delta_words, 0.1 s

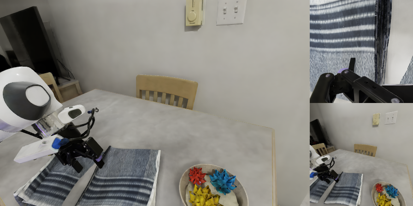R -240 396 344, 34 94 -8, -92 35 16, 89. Camera 429, -4 45 89, 100 9 0

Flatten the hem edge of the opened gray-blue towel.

R left 38 up 16 away 6 tipaway 1 open 1
